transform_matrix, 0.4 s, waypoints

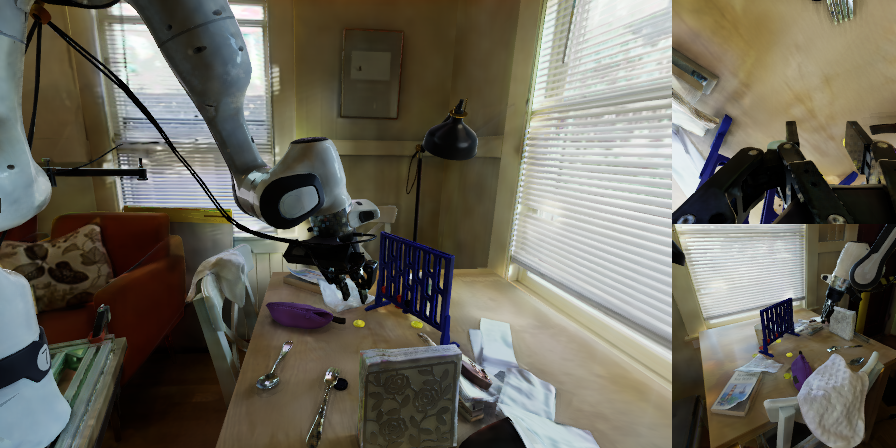R 567 67 174, 33 8 -94, -57 81 -13, 40. Camera 271 -519 484, 38 90 -22, 92 -39 1
matrix: -0.753 -0.571 0.328 0.567 -0.579 0.811 0.083 0.067 -0.314 -0.127 -0.941 0.174; gripper: 0.040

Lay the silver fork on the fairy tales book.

matrix: -0.570 -0.797 0.200 0.454 -0.822 0.556 -0.123 -0.003 -0.013 -0.234 -0.972 0.098
